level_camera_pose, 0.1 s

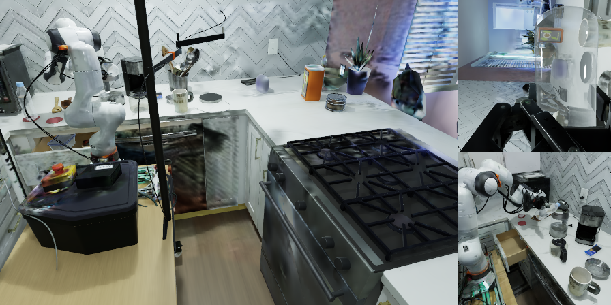R -672 455 1743, 99 4 13, -3 100 -4, 60. Camera 727, 0 50 86, 100 0 0
R332614686599504513497600496060

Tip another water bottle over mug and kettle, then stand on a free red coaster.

R327617676595521522474594522020
